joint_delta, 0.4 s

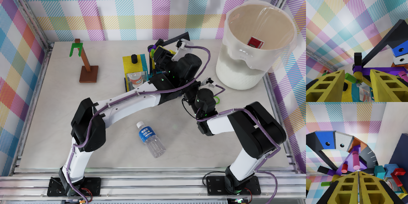R joints 27 96 29 66 8 92, 404 -126 175, 95 33 -3, -3 1 -100, 0. L joints -57 120 109 -12 -70 15, 419 -49 309, 96 25 -14, 12 -81 -58, 40. Camera -166 -6 948, 50 1 -87, -1 -100 -1

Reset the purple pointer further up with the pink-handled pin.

R500496495511500501500 L500500500500500500501
